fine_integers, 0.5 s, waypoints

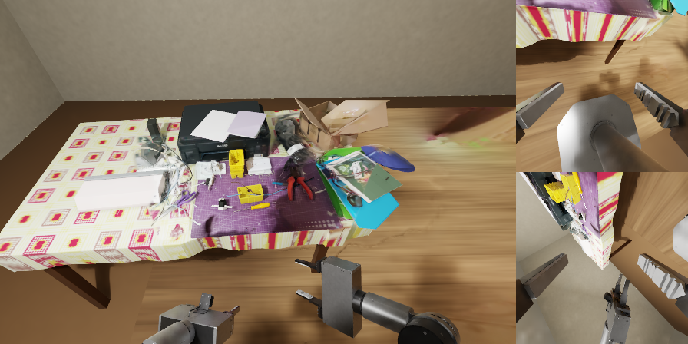R 342 -106 195, 53 69 -50, -65 -4 -76, 78. L 292 100 127, 53 -36 -76, -23 -93 28, 78. Base. Camera 82 0 837, 71 0 -70, 0 -100 -1
34163,-10602,19478,-17417,11585,-878,7796,29214,10028,12688,26592,-1971,8430,7782,0,0,0

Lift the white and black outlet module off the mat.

34098,-10640,19394,-17434,11605,-844,7767,29210,10022,12703,26523,-1970,8473,7764,2413,688,-46
